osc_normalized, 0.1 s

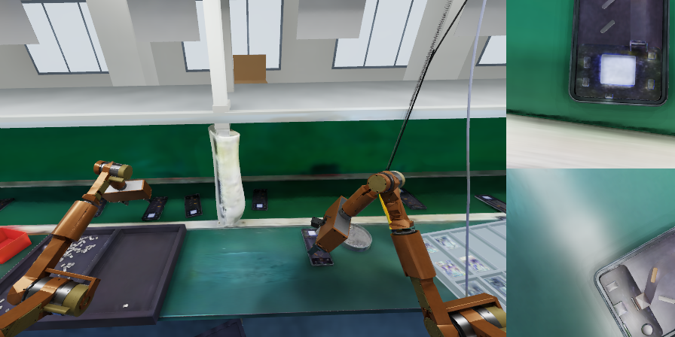R 676 -192 128, 20 37 -91, 88 -47 0, 84. L 919 507 110, 50 8 -86, 15 -99 -1, 84. Base. Camera 202 2 660, 88 1 -48, 0 -100 -2

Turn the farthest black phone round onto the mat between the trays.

[0.000, 0.000, 0.000, 0.000, 0.000, 0.000, -0.98, 0.000, 0.000, 0.000, 0.000, 0.000, 0.000, -1.00, 0.029, -0.009, -0.001]
